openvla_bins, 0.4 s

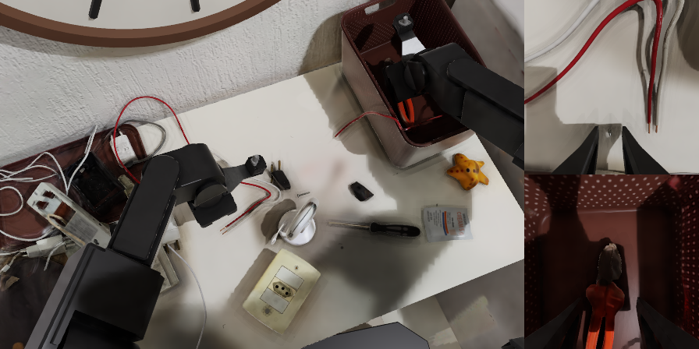R 266 -178 924, -6 -6 100, 93 -36 3, 53. L -88 59 859, 2 38 93, 47 81 -34, 23. Base. Camera 834, 0 -38 -92

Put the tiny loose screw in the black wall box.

114 117 89 134 119 129 138 126 130 132 126 125 130 62 128 128 128
